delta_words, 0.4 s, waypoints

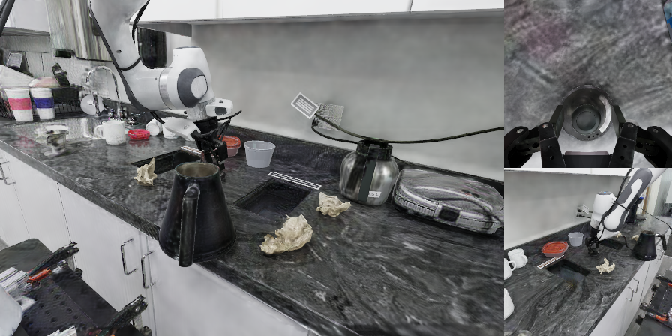R -97 291 753, 19 96 19, 68 0 -73, 61. Camera 335, 3 36 93, 100 -7 0

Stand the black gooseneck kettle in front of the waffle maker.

R left 3 up 115 near 114 cw 2 tipleft 10 close 6
